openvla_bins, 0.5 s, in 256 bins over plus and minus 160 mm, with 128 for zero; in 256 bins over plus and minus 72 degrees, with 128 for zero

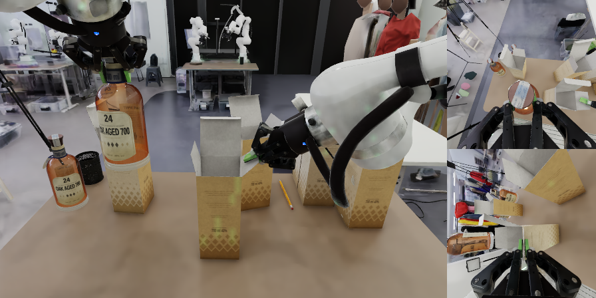R 65 24 670, -71 39 59, 65 69 32, 3. L -213 -146 567, -14 40 91, 98 -9 19, 34. Camera 580, 0 -90 -43

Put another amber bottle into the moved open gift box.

128 128 128 128 128 128 0 222 95 117 126 148 137 1
